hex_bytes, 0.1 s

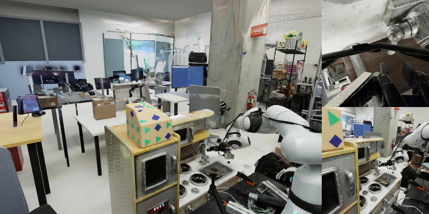R 409 760 1416, -70 50 51, -70 -37 -61, 30. Camera 853, 0 26 97, 100 0 0

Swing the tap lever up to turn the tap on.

8107F9833800800800A7D
